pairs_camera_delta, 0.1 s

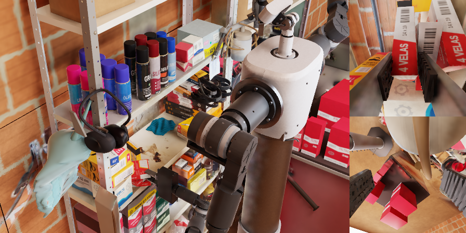R 385 -402 2133, 2 83 56, -8 -56 83, 80. L -110 244 1936, -79 -34 51, 1 83 56, 26. Camera 1360, 0 -82 -57

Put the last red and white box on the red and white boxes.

L: position x=-1 y=+1 z=+2 rotation rx=-0.4 ry=-0.5 rz=+0.0 grip=+18
